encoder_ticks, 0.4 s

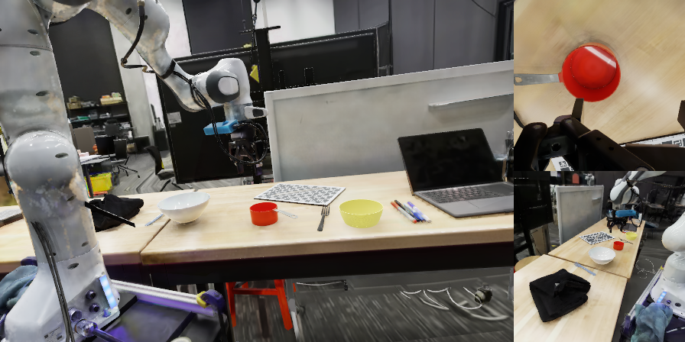R joints -35 0 10 -133 -5 134 8, 461 -221 146, -2 -5 -100, 49 87 -5, 89. Camera -378 -590 367, 90 37 -23, 35 -93 -12
1653,2051,2162,534,1991,3574,2139,89

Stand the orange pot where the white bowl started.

1653,2051,2164,544,1995,3557,2133,89
